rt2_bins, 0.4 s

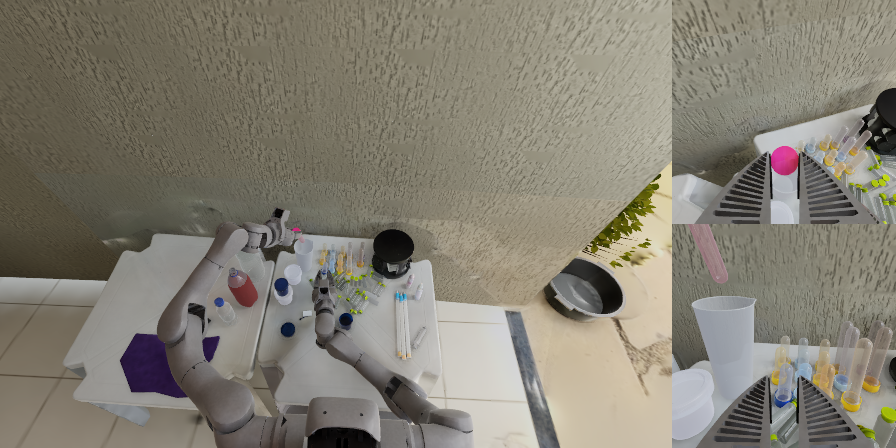R 667 101 97, 94 9 -34, 9 -100 -1, 31. L 721 213 320, 64 -23 -73, -35 -94 -1, 31. Camera -72 -3 1317, 64 4 -76, 4 -100 -2

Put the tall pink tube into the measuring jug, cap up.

0 132 129 123 127 129 127 186 127 126 125 128 130 127 199
